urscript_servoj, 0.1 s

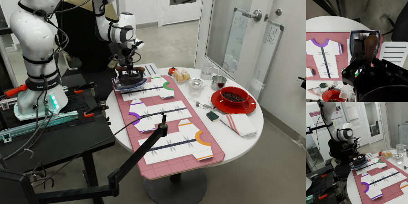R joints 9 35 11 -131 -20 163 49, 464 204 155, -2 1 -100, 19 98 1, 26. Camera -33 -1011 894, 38 71 -59, 88 -47 0
servoj([0.1532, 0.6050, 0.1935, -2.2885, -0.3543, 2.8526, 0.8612])
rq_move(179)

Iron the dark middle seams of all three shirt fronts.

servoj([0.1537, 0.5537, 0.1748, -2.3606, -0.3775, 2.8861, 0.8587])
rq_move(255)
